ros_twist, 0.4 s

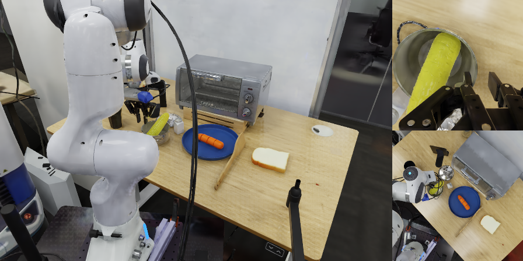R 515 72 82, 0 0 -100, 18 98 0, 29. Camera -505 -272 736, 82 9 -56, 11 -99 0

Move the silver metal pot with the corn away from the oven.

twist: {linear: {x: 0.001, y: 0.000, z: -0.036}, angular: {x: 0.00, y: 0.00, z: 0.00}}
gripper: {position: 0.029}
